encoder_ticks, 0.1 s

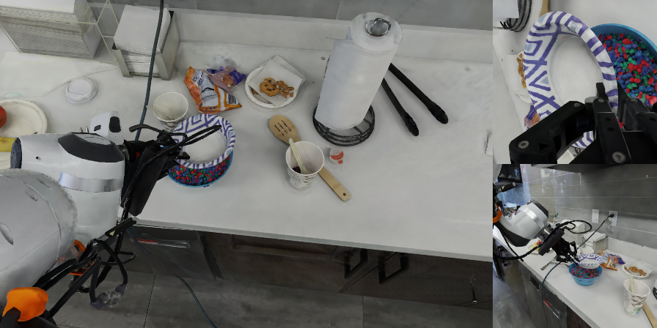R joints -12 6 18 -135 -76 138 22, 564 -49 123, 39 -60 -70, -54 47 -70, 12. Camera 167 -207 873, 46 2 -89, 2 -100 -1
1911,2118,2255,508,1185,3613,2298,12

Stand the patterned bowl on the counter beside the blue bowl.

1907,2120,2256,508,1184,3615,2299,13
